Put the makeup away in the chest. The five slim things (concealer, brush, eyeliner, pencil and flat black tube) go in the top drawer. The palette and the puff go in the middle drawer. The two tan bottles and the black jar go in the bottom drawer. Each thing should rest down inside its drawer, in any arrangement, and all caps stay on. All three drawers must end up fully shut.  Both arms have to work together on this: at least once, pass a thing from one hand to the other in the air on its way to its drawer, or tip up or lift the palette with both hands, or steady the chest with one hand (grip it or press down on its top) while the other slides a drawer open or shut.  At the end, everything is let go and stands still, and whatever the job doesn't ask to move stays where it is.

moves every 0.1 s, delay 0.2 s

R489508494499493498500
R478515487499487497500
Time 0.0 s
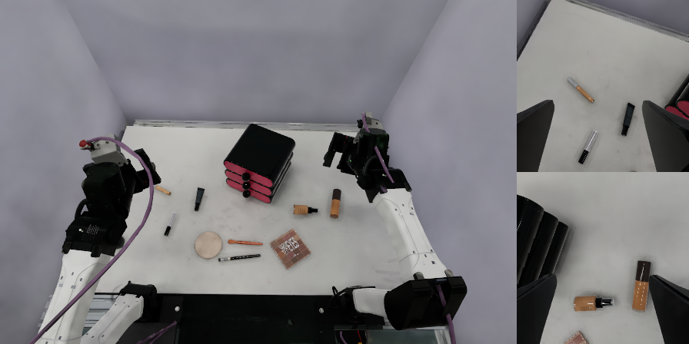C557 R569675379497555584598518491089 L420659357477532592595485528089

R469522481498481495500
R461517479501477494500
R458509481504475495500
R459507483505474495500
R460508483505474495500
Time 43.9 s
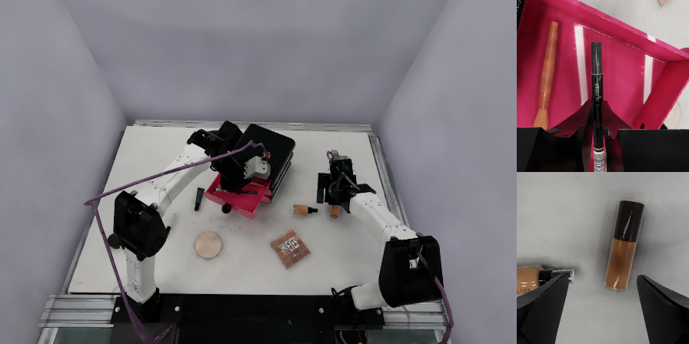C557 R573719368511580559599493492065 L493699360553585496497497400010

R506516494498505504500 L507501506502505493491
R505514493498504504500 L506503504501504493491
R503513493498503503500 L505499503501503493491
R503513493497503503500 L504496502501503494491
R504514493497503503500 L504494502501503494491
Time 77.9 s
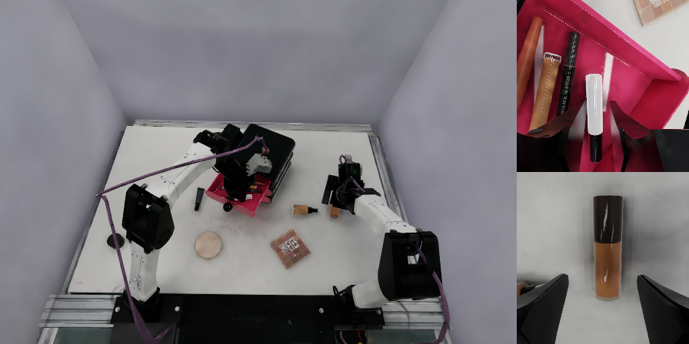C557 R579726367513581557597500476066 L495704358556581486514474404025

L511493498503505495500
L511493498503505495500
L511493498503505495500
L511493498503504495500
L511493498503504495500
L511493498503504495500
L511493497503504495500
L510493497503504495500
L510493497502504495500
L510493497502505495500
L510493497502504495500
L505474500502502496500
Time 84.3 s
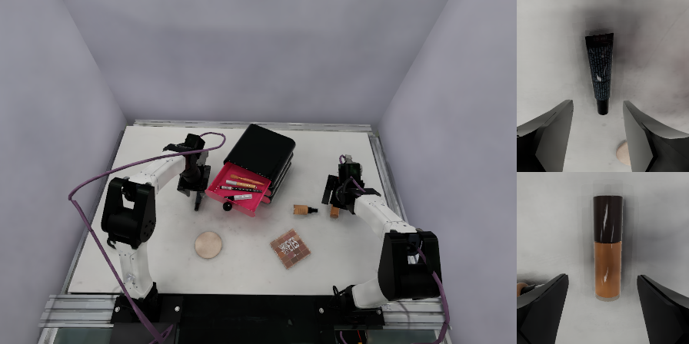C557 R579726367513581557597500476066 L448730374500598519600502491051

L499503499
L499503499
L499503499
L500503499
L500503499
L500503499
L500502499
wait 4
L500508501500499500500
L501514501500497500500
L501518502500496500500
L501516501500497500500
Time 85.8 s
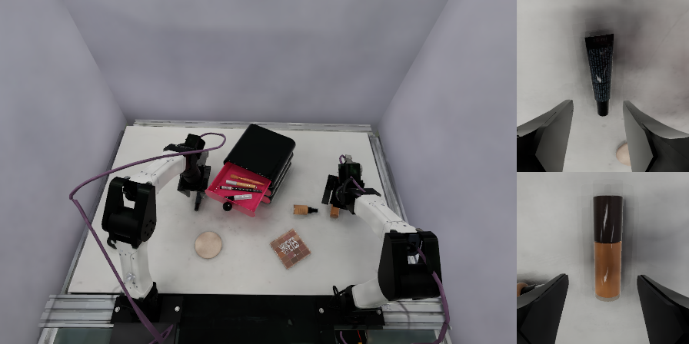C557 R579726367513581557597500476066 L448731374499598518600502492051

L499516499
L499516497
L498517496
L498517494
L497517493
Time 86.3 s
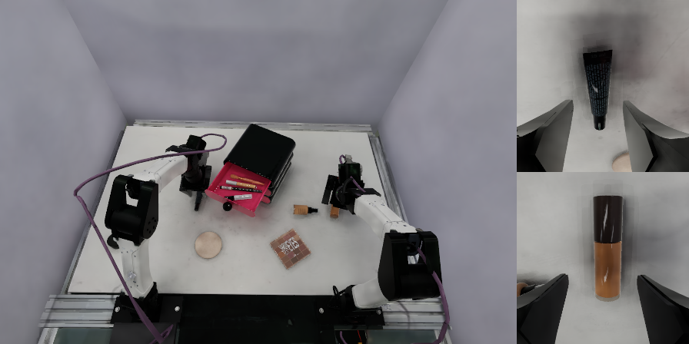C557 R579726367513581557597500476066 L449734377500598519600501494051

L498517493
L498515493
L497514493
L497514493
L497512492
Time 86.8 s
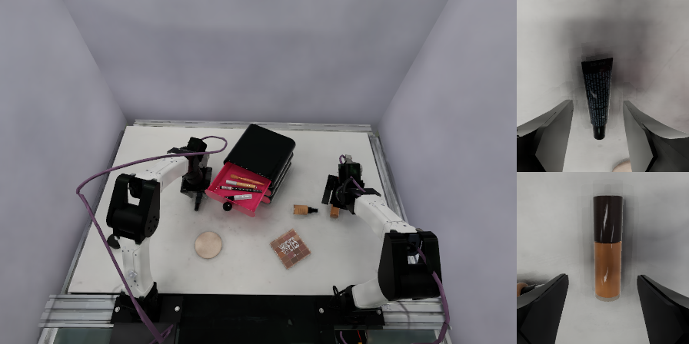C557 R579726367513581557597500476066 L449737377500598519600501495051

L497511492
L497510491
L497510492
L497509492
L497510492
L497508492
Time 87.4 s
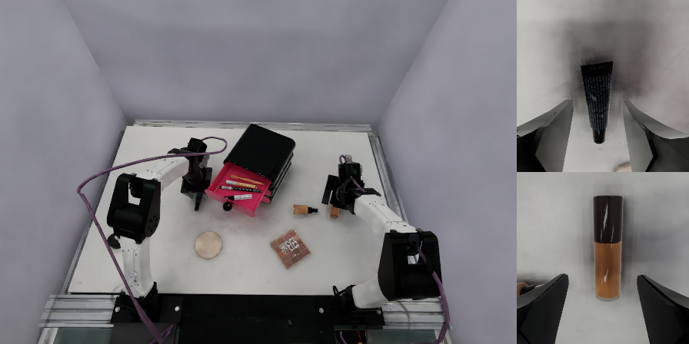C557 R579726367513581557597500476066 L449738377500598520600501495051

L498505496
hold
L499501499500500500460
L499501499500500501460
L500501499500500500460
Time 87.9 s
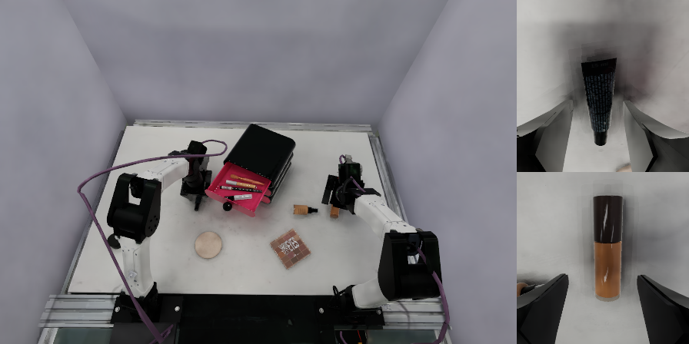C557 R579726367513581557597500476066 L449740375499598518600502495047

L500501498500500500479
L500501498500500500480
L499501498500500500480
L499501498
L500501498
L500501498
L500501498
L499501498
L499501498
L500501498
L500501498
L497485498501508502490
L494468499502516503490
L491453499503523504490
L489437500504527504490
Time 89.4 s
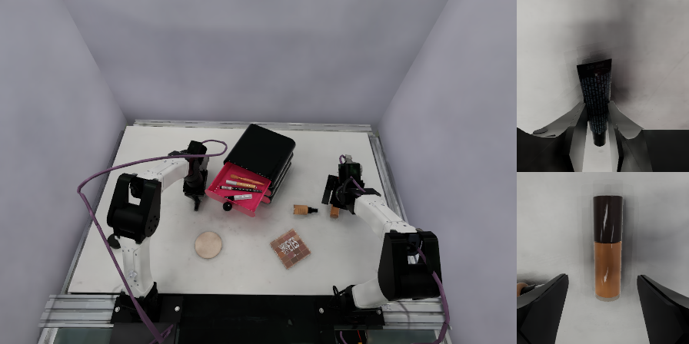C557 R579726367513581557597500476066 L448740375499598518600503492021

L488424505507529503490
L489419508508531503490
L487421504507531503490
L486426500505531504490
L492428495503531503490
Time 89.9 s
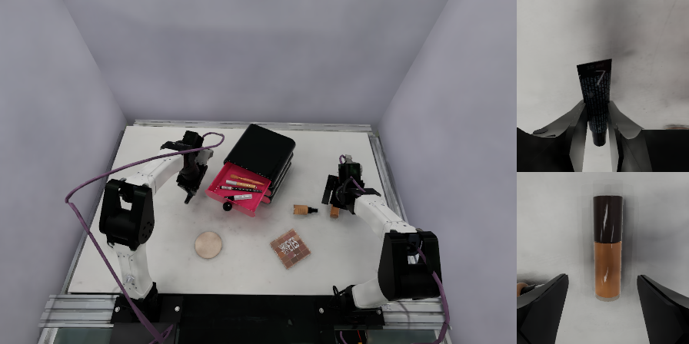C557 R579726367513581557597500476066 L445724376499598522594508466021

L499428493503532503490
L512430490504532502490
L522434486504532502490
L532444483503531502490
L540452482503530501490
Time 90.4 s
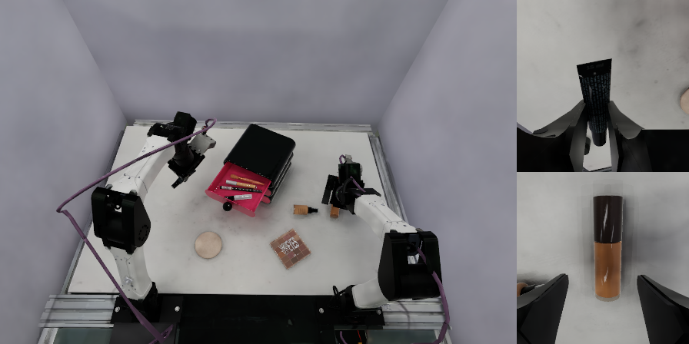C557 R579726367513581557597500476066 L442704378501597525577515439021

L543461482503528501490
L543469482503526501490
L543474484503525501490
L544477486504525501490
L544480489504524501490
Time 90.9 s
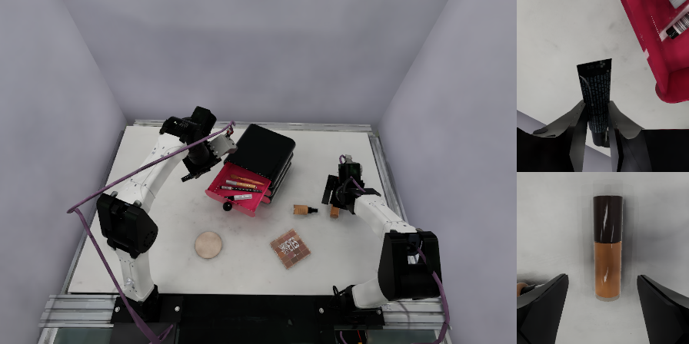C557 R579726367513581557597500476066 L457694373506596527553520417021

L544484490504524501490
L543490491503519502490
L542494491502515501490
L539500492502509501490
L534504493502505500490
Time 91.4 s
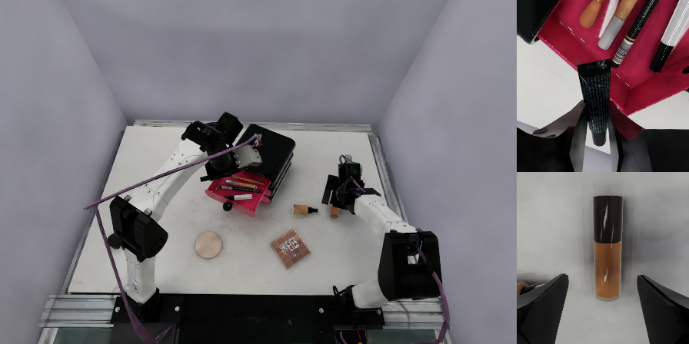C557 R579726367513581557597500476066 L475691369511596527529523407021

L524503495
L518504499503500498490
L513506501503499498490
L511510501
L510509500
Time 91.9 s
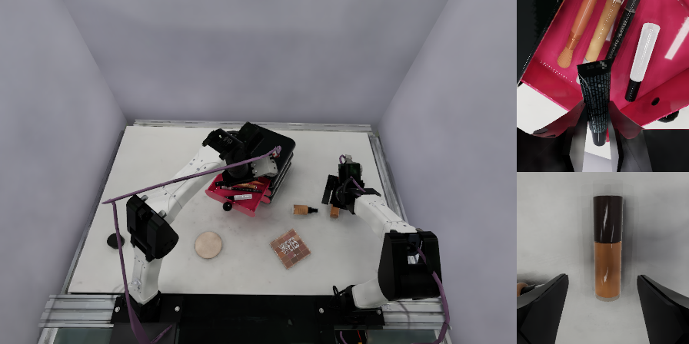C557 R579726367513581557597500476066 L485695366511596526522523405021

L511505500502500497490
L510502500502500497490
L509501500502500497490
L508502500502501497490
L507502499
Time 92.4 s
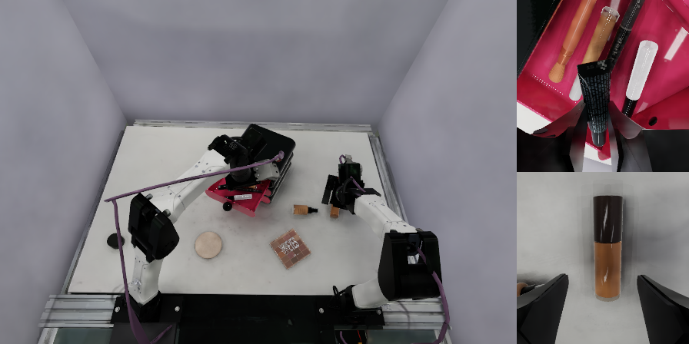C557 R579726367513581557597500476066 L487700366511596526523523405021

L507500499
L507495500502501497490
L507492500502501497514
L506492499502500497511
L506492499502500498510
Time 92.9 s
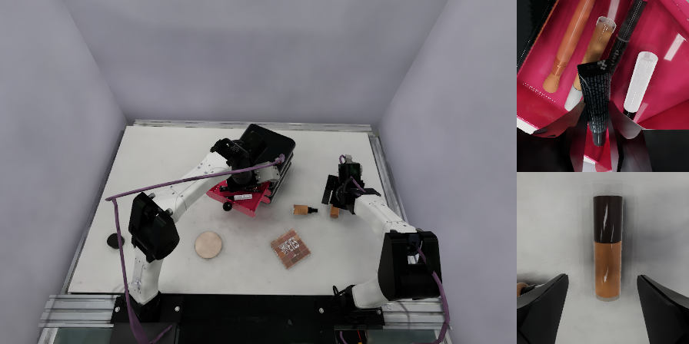C557 R579726367513581557597500476066 L487703366511596526523523405021

L505492499
L505492498
L504492499
L503492500
L502492501
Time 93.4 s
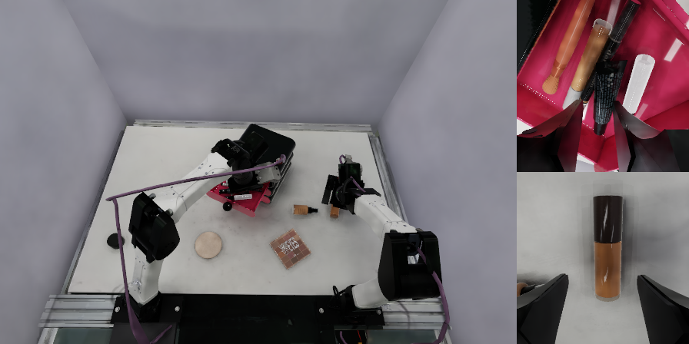C557 R579726367513581557597500476066 L488703366511596526523523405032

L502493501
L501493501
L501493501
L501493501
L501493501
L501494501
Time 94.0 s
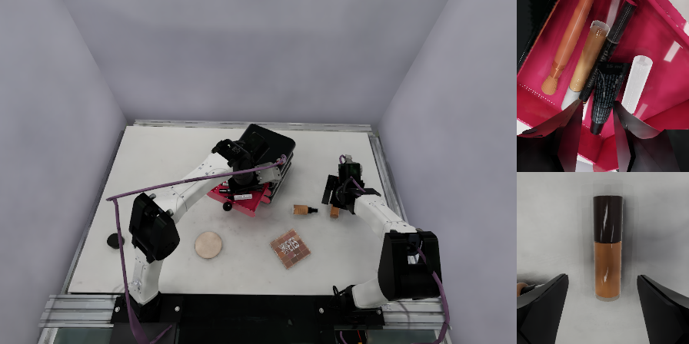C557 R579726367513581557597500476066 L488703366511596526523524406031

L501497500
L500500500
hold
L499502500
L499502500
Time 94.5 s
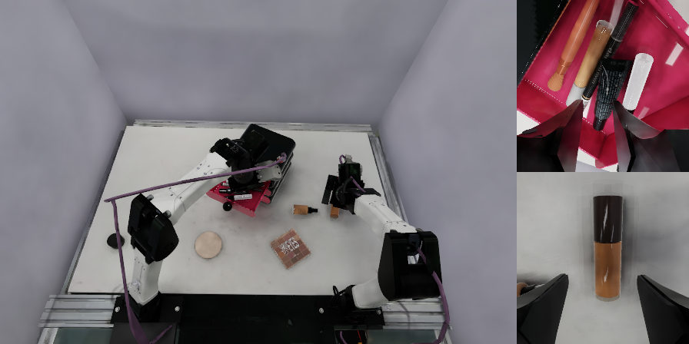C557 R579726367513581557597500476066 L489701366513595528523525406031

L499502500
L499502500
L499502500
L499502500
L499502500
L499502500
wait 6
L500485497501496496500
L501469494502492492500
L501456493504487487500
L501445492507483483500
L495450481507481481504
L490461471506480480500
L486479463505479480508
L486493462505479480505
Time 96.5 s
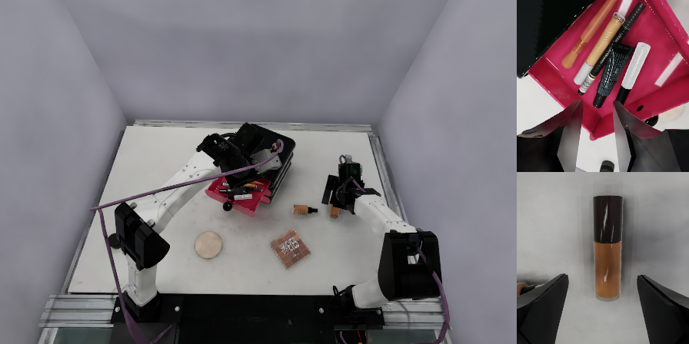C557 R579726367513581557597500476066 L487685362521590539543527414034

L489504467506479479508
L494509470508479478505
L498519479509478478508
L501525487510478478505
L506532500510477478506
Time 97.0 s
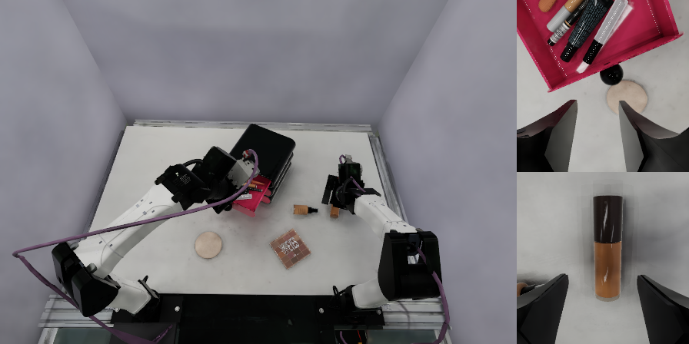C557 R579726367513581557597500476066 L479686346528583547564521426044

L510537509510477478500
L515533520511477477500
L519528528512477476500
L522511534511483480500
L523499536509489485500
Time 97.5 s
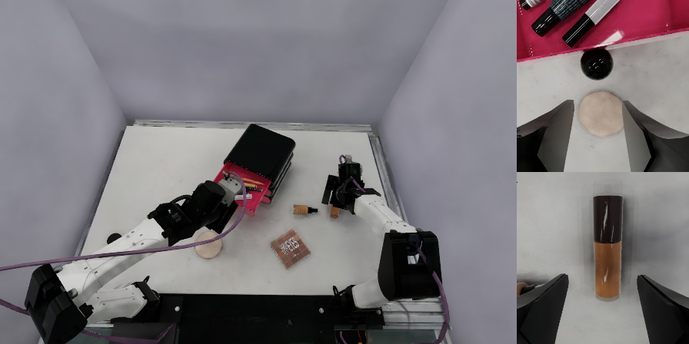C557 R579726367513581557597500476066 L477701342530574560583511445049

L524494539510494488500
L522494539511496491500
L522490541514497490500
L522488542516498490500
L521487543517498490500
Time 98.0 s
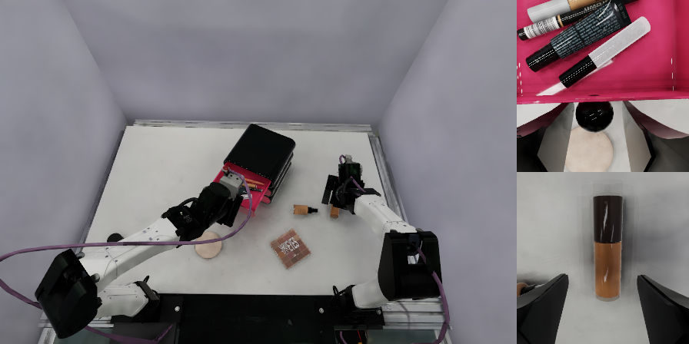C557 R579726367513581557597500476066 L483705351532565569589504455049

L521488543518499491500
L520489543517499492500
L519490542515499493500
L514490532512499494500
L513488530510500495500
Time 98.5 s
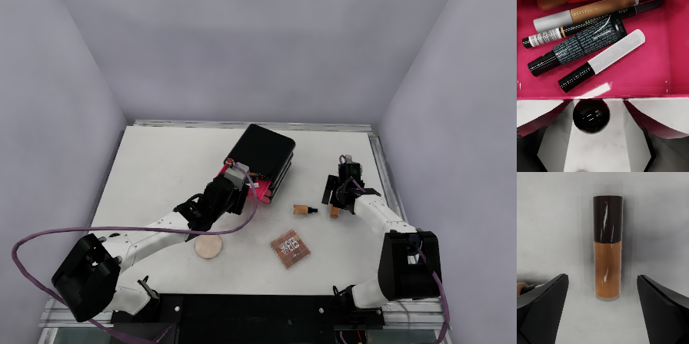C557 R579726367513581557597500476066 L490705363536553577590502456049

L514484529509500495500
L515483531508500496500
L514484526507500496500
L512486522506501496500
L511487519506501496500
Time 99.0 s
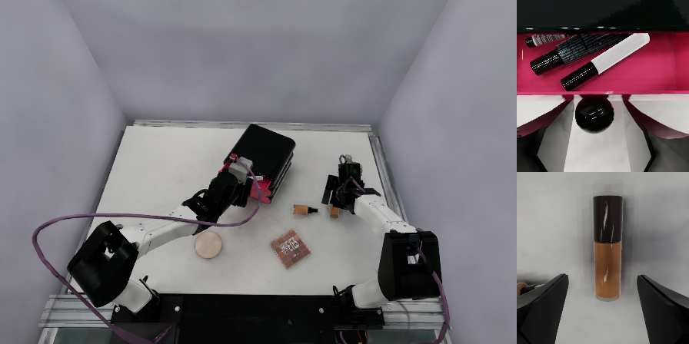C557 R579726367513581557597500476066 L492706371536549580590503458049

L511489519505501497500
L510489519505501497500
L510489518505501497500
L510489518505501497500
L510490517505501497500
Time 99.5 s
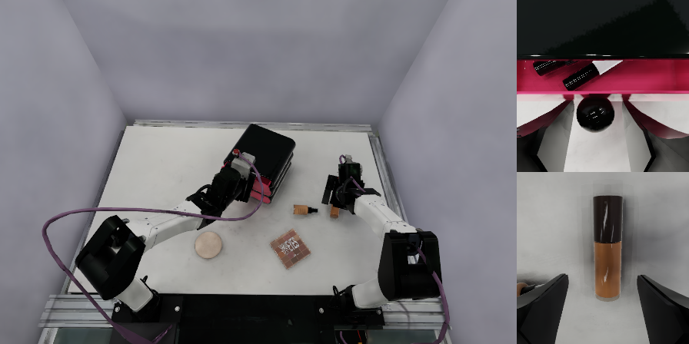C557 R579726367513581557597500476066 L494705375536547580591503458049

L509490516504501497500
L508490513504501497500
L507490511504501497500
L507491510504501497500
L507492509504501497500
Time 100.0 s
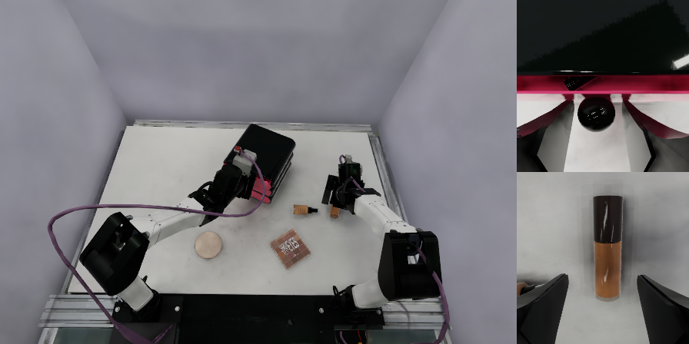C557 R579726367513581557597500476066 L495704377536547581591503458049

L507492509504501497500
L506492509504501497500
L505493506503501498500
L503494504
L502496502
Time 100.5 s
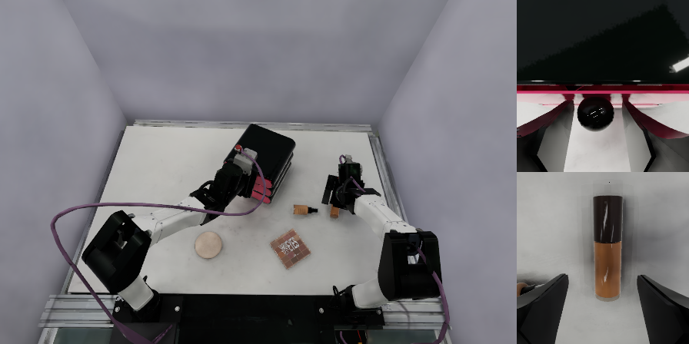C557 R579726367513581557597500476066 L496703379537544582591502458049

hold
hold
L495502490503500498500
L490506480505500497500
L485514472507500496500
L481520466508500497500
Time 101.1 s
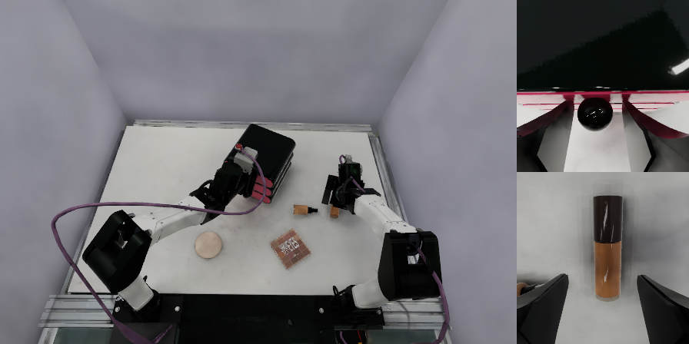C557 R579726367513581557597500476066 L497703379538543582590502457049

L483523468509500496500
L486525470510499496500
L489527477510499496500
L491527484510498496500
L496530494509498497505
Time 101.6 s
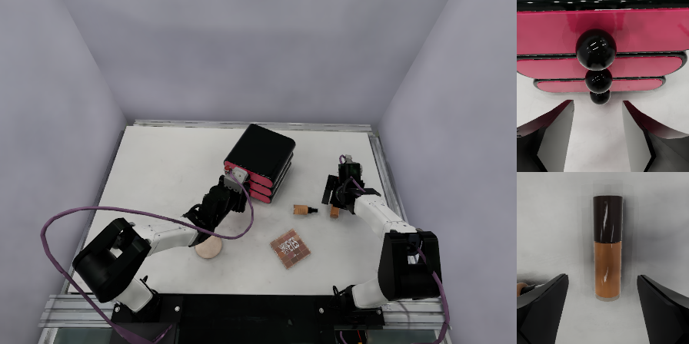C557 R579726367513581557597500476066 L491711369541534585590501456049

L498536500506498498505
L500536505504498499505
L502533509503498500500
R502507500 L503528513
R503512501 L505520518
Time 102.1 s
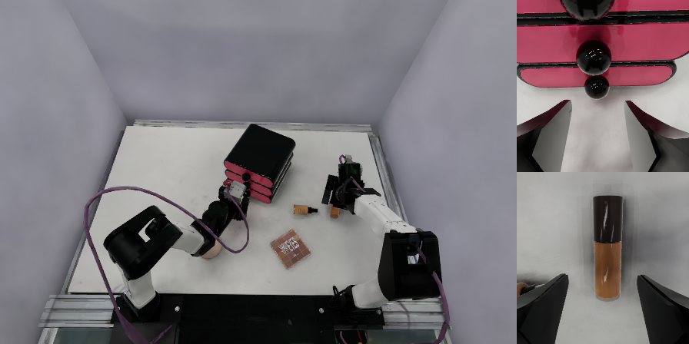C557 R579726367513581557597500476066 L492723370542525587590501456054

R503514501 L506510516
R503520500 L503506513
R503521499 L501507508
R503519500 L499509505
R502517500 L498510503498500502500
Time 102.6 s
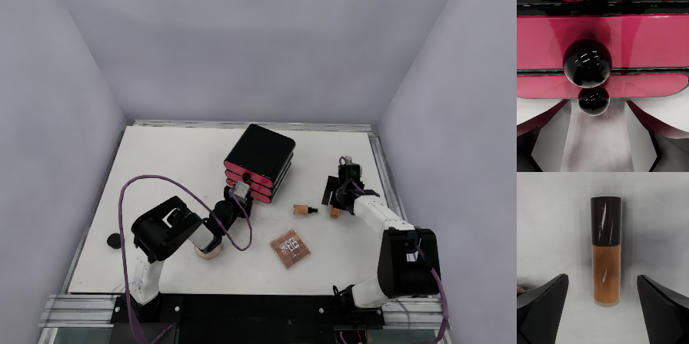C557 R579728367514581557597500476066 L496729376542522588590501457055

R501515502 L497511500497500502500
R500514501 L497511499497500502500
R500514500 L498510498497500503500
R500514500 L499510497497500503500
R500514500 L498510497497500503500
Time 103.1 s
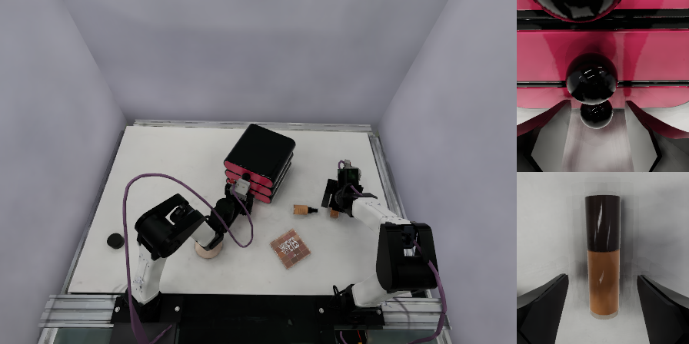C557 R580733367514581557597500475066 L496729379541520589591501458055

R499512500 L497512496497500503500
R499509499 L497512496497500503500
R499506499 L497512496497500503500
R499505498 L497510496497500503500
R499506497 L497509496497500503500
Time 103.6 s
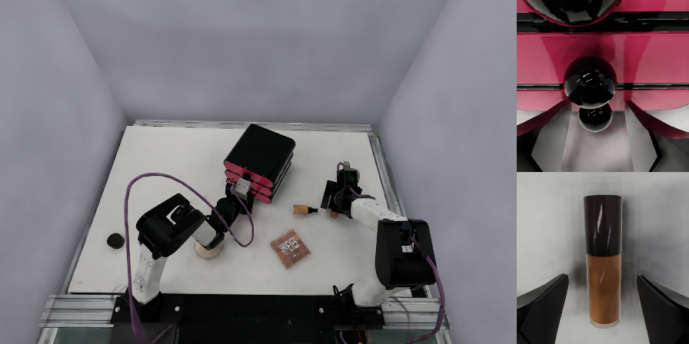C557 R580736367514581557597500475066 L497730379541520589591501458055

R499506497 L497508496497500502500
R499505498 L497508496497500502500
R499503499 L497507496497500502500
L498506496
L498505497
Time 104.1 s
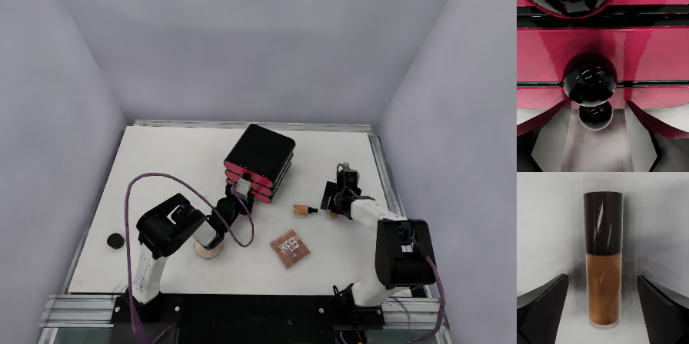C557 R580737367514581557597500476066 L497730379541521589591501458055

L498502497
L498501498
L499500498
hold
hold
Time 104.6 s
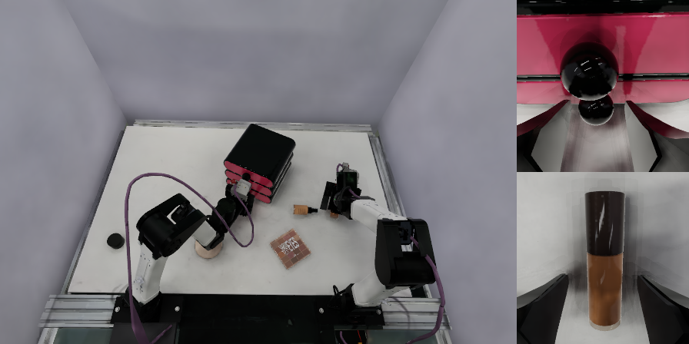C557 R580737367513581557597501477066 L496732378541524588591502458055

L500498500
L500498500
L501497500
L501497500
L501497501
L500497501
L500497501
L501497501
L501497500
L501497500
R501500500500500500460 L501497500
R501500500500500500460 L500498501
R500500500500500500460 L500498501
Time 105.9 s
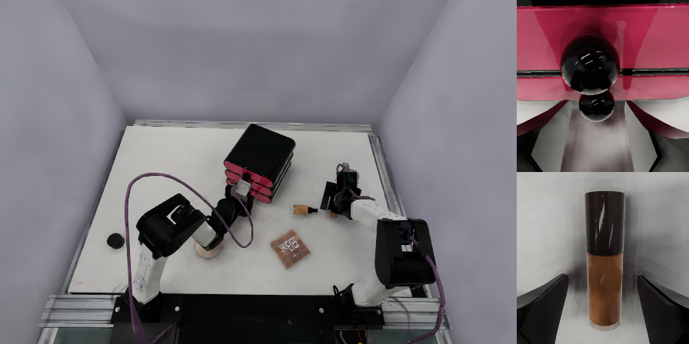C557 R580737367513581557597501477056 L496733378541524588591502458055

R500500500500500500469
R500500500500500500469
R500500500500500500469
hold
hold
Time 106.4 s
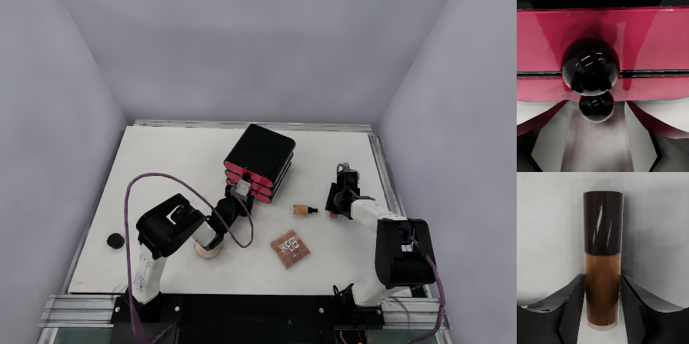C557 R580737367513581557597501476032 L496732378541524588591502458055

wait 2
L501499500501500500460
L501499500501500500460
L500499500501500500460
L500499501501500500473
L500499501501500500472
L500499500501500500472
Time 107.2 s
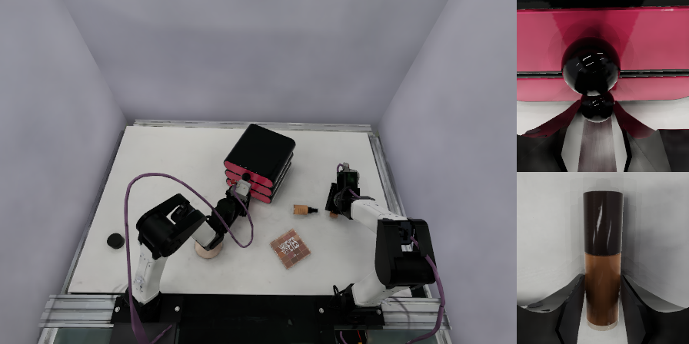C557 R580737367513581557597501476032 L496732378540524588591502458028

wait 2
R497489497501492497490
R493478494502485494490 L499499499
R485473487503478491490 L494499488499500500490
R479468483505474490490 L489500478
R471470481506472490490 L484500470497500501490
R466475480505471489490 L484500467496499502490
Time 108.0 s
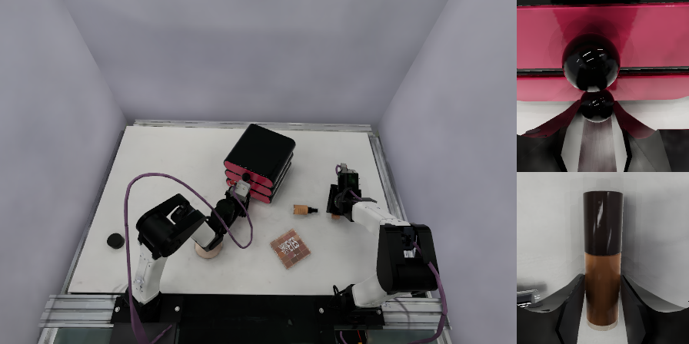C557 R580734364511581558599496487032 L495732376541524588590502457028

R466479479505471489490 L485500467496499502490
R466480479505471488490 L486500467496499502490
R467480480505472488490 L486500467496499502490
R467479481505472488490 L486500467496499502490
R467480481505473488490 L486500466496499502490
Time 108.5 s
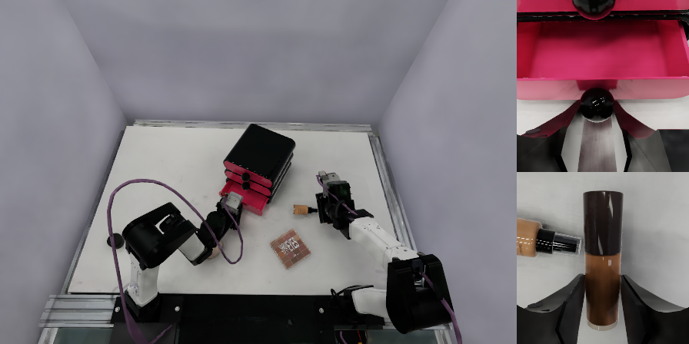C557 R567727357499577564596484521032 L488732364541528587590502457028

R469481480505474488490 L486501466496499503490
R470482479506474487490 L486502466496499503490
R472482479506475487490 L485504466495499503490
R475484480506477488490 L488505473496499503490
R479485482506480489490 L491506481496499503490
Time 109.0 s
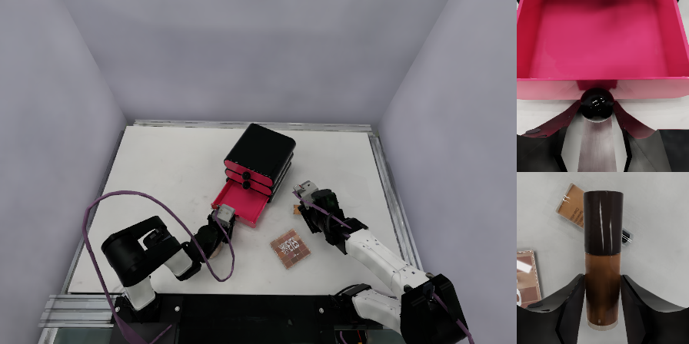C557 R552720349483574565579470554032 L482731350540531586590502457028

R484487485505483490490 L494507488496499503490
R491490490504489492490 L497508492496499503490
R493491492504491494490 L497508493496500503490
R493490494504493495490 L497509493496500503490
R492489494505492496490 L497509494496500503490
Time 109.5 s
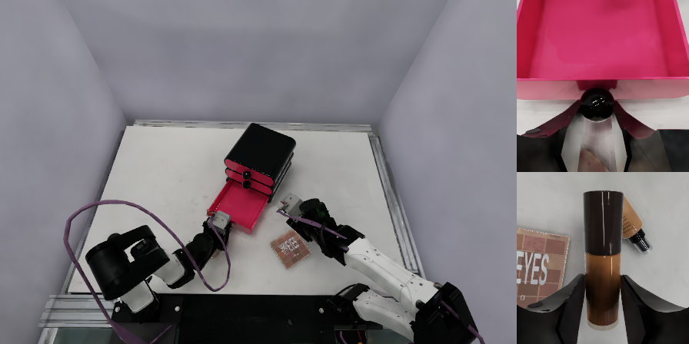C557 R545718344476574563563462568032 L480730346540532586591502458028

R491488494505493496490 L497509494497500503490
R492488495505493496490 L498509494497500503490
R492489495504494497490 L498509494497500503490
R493489496504494497490 L498509494497500503490
R494488498504495498490 L498508495497500503490
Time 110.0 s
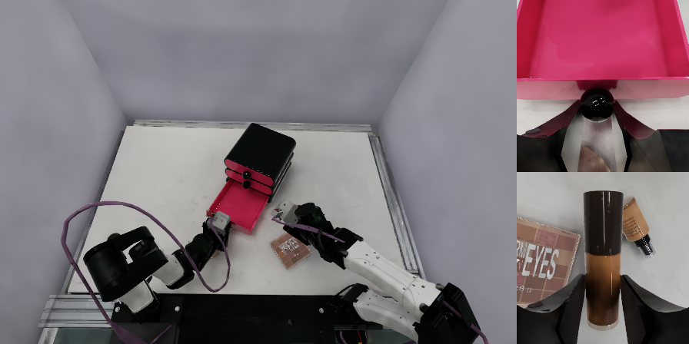C557 R542717341474575561554459573032 L479730345540532586591502458028

R496488500505497499490 L498507496497500502524
R497487502505498500490 L498506497498500502524
R497487502505499500490 L499504498499500501523
R497488502504500500490 L499502499
R497489502504500500490 L498502500
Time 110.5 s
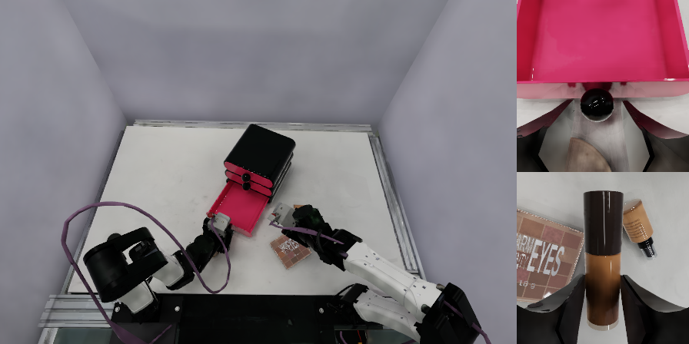C557 R541717340473575560550457576032 L479731344539535585590502457050

R498489503503500501490 L498502500
R498490504503500501490 L498502501
R498492504 L498502501
R498494503 L499501501
R498495502 L499501501
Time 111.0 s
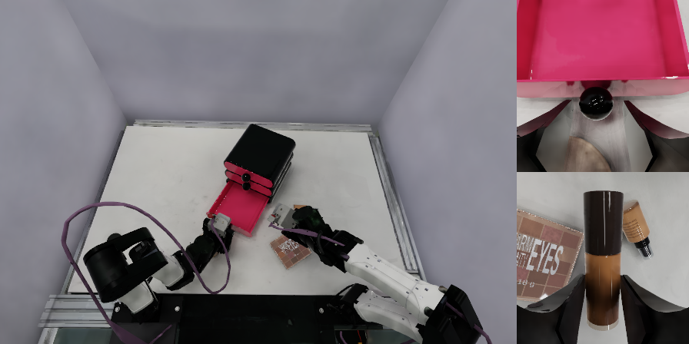C557 R541716339473574562549455575032 L479732343539535585590502457051

R498497501 L499501501
R498499501 L499502501
hold
hold
hold
